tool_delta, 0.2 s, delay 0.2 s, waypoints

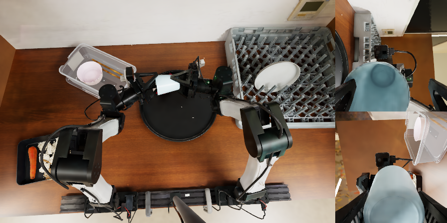R 23 694 392, -99 2 16, 1 100 -4, 63. L -45 676 383, 84 -1 54, -1 -100 -1, 92. Camera 897, 0 93 36, 100 0 0

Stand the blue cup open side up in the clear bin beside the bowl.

R497495500501496498459 L512474495505507493502
